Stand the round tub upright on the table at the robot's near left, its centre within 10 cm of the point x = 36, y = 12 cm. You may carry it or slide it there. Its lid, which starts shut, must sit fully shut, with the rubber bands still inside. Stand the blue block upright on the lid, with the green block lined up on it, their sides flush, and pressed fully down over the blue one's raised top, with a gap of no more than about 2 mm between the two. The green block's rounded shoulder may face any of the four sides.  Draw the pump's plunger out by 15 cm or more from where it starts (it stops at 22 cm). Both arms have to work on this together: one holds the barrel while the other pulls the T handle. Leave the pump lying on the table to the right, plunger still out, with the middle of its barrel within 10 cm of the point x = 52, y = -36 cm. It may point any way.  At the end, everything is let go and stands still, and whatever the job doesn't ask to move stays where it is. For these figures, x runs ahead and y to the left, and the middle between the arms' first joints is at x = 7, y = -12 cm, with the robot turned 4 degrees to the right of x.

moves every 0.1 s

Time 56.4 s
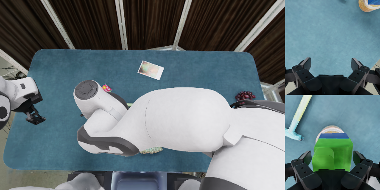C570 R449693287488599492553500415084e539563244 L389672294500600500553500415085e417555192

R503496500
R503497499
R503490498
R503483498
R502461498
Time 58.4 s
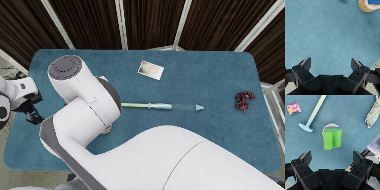C570 R450658287490599495552501415084e541553216 L389672294500600500553500415085e417555192

R496500500
R496502499
R497503499
R498502499
hold
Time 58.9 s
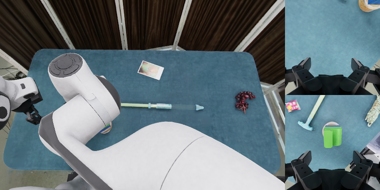C570 R449658286489599493553500415084e541554217 L389672294500600500553500415085e417555192

hold
hold
hold
hold
hold
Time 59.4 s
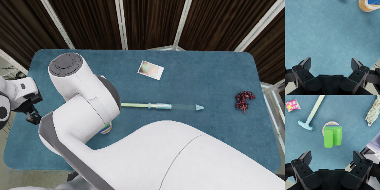C570 R449658286489599493553500415084e541554217 L389672294500600500553500415085e417555192

hold
hold
hold
hold
hold
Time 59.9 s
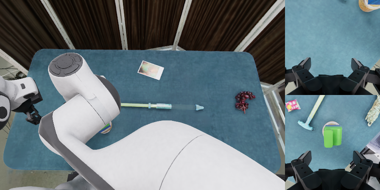C570 R449658286489599493553500415084e541554217 L389672294500600500553500415085e417555192

hold
hold
hold
hold
hold
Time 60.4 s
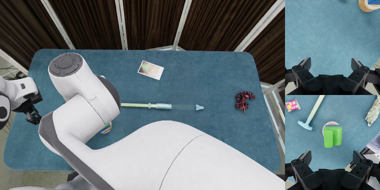C570 R449658286489599493553500415084e541554217 L389672294500600500553500415085e417555192

done
